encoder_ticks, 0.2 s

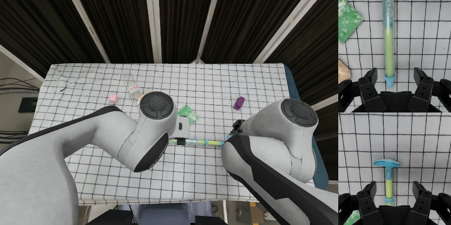R joints -1 -4 0 -153 0 148 44, 418 -260 122, 0 0 -100, -100 0 0, 63. L joints -9 3 -19 -143 2 147 16, 416 26 121, 0 0 -100, -100 0 0, 64. Camera 285 -3 729, 37 1 -93, 7 -100 1
2036,1997,2045,312,2048,3732,2545,63,1940,2085,1837,422,2069,3715,2226,64

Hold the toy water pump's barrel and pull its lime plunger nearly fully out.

2035,2071,2043,337,2049,3781,2542,61,1917,2184,1836,490,2125,3732,2153,61
